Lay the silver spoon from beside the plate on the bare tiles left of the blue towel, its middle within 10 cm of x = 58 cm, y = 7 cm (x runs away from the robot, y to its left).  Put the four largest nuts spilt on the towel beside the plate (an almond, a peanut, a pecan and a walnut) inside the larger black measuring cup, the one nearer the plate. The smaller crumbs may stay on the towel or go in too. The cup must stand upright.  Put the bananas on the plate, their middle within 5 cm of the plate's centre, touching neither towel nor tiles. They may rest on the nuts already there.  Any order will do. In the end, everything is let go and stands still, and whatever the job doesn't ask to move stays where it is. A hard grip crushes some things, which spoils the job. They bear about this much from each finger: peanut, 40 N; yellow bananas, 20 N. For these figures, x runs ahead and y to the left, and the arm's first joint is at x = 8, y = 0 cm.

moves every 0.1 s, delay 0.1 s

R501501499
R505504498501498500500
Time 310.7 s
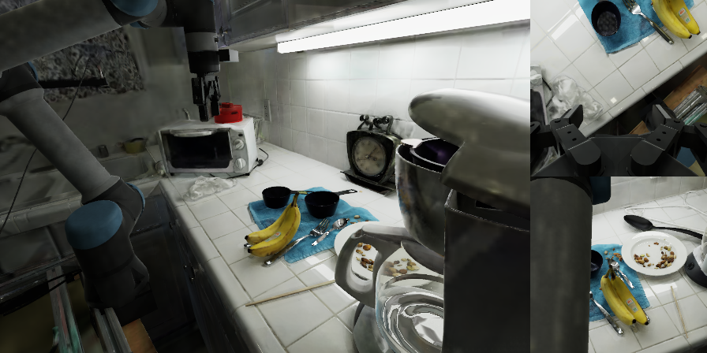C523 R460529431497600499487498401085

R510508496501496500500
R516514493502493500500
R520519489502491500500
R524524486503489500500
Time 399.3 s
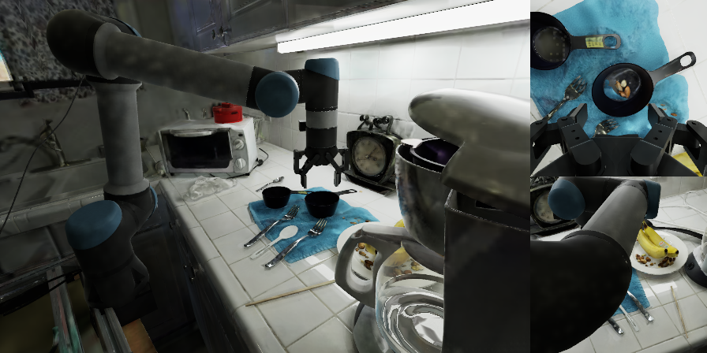C523 R530575413500600500600500501080

R492489489500508500500
R492489489500507500500
R492490489500507501500
R493490490500506500500
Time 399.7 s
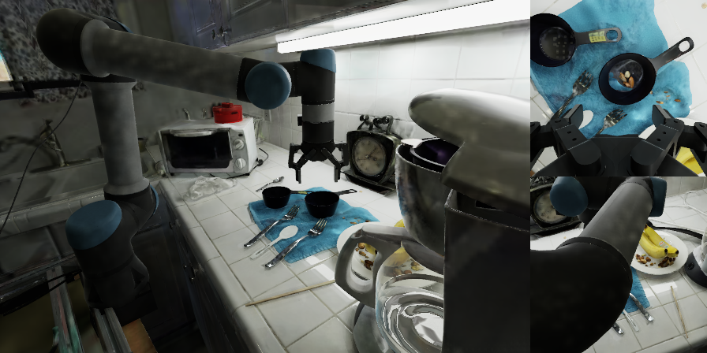C523 R528571409500600500600500492084

R492491490500507500500
R491491489500507500500
R490492488500507500500
R490492488500506500500
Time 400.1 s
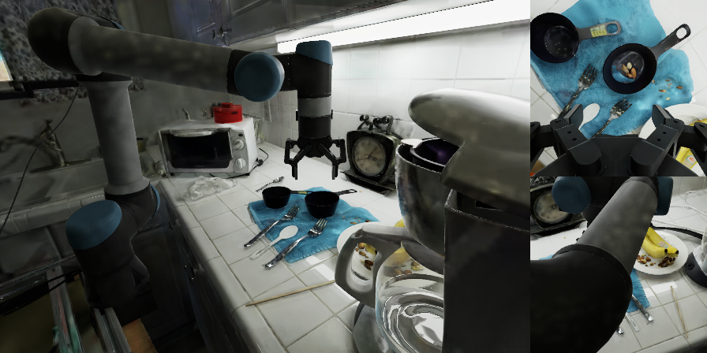C523 R525567406500600500599500484084

R490492488500506500500
R490492488500507501500
R490493488500507501500
R492494490500506501500
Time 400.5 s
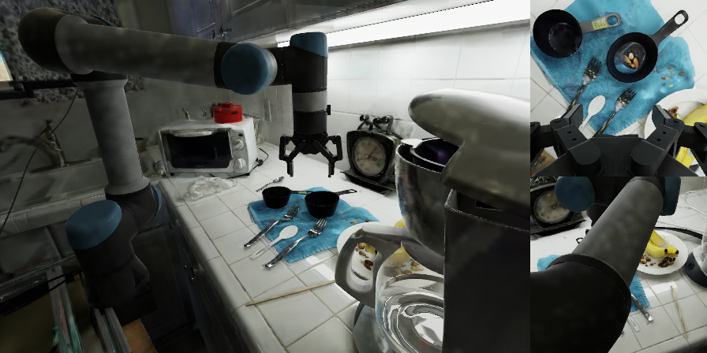C523 R522563402500600500597500477084

R492494490500505500500
R491495489500506500500
R491494488500507500500
R491495489500507500500
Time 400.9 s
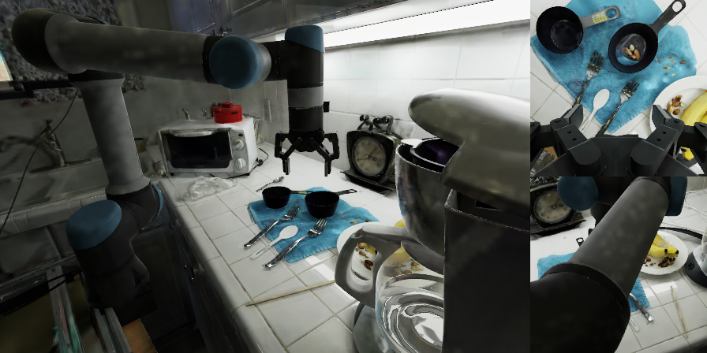C523 R519561398500600500595500470084

R492496491500506500500
R493496491500505500500
R494497492500505501500
R494497492500504501500
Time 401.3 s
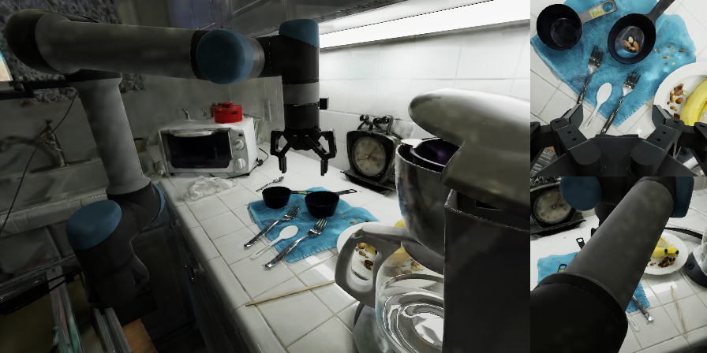C523 R516559395500600500593500463084

R494497493500504500500
R496497494
R496499495500503500500
R497499496501504501500
